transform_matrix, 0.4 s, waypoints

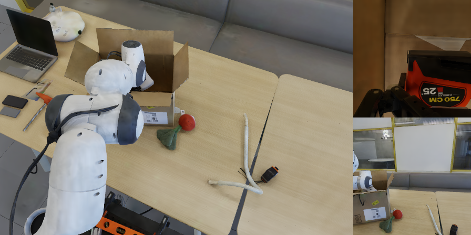R 639 253 49, -13 0 -99, 90 41 -12, 76. Camera 85 -210 1043, 48 23 -85, 42 -91 0
matrix: -0.410 0.902 -0.132 0.639 0.910 0.414 -0.001 0.253 0.054 -0.120 -0.991 0.049; gripper: 0.076

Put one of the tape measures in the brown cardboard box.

matrix: -0.404 0.906 -0.126 0.648 0.913 0.408 0.010 0.260 0.061 -0.111 -0.992 0.033; gripper: 0.036
